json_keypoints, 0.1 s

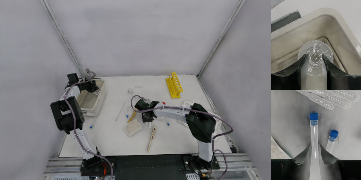R 270 -2 17, 36 2 -93, 9 -100 1, 10. L 520 391 130, 72 -51 -48, -59 -80 -4, 22. Camera -76 73 802, 63 0 -77, -2 -100 -2
{"right": {"points": [226.9, -5.0, 128.3, 269.2, 13.1, 16.4, 271.8, -17.1, 16.6]}, "left": {"points": [433.8, 451.5, 187.0, 507.5, 373.7, 129.1, 532.4, 407.4, 130.8]}}

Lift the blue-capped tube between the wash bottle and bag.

{"right": {"points": [213.9, -20.1, 167.6, 270.2, 5.8, 64.4, 274.2, -13.8, 63.6]}, "left": {"points": [437.1, 449.9, 161.9, 515.7, 381.7, 101.3, 527.3, 397.9, 101.3]}}
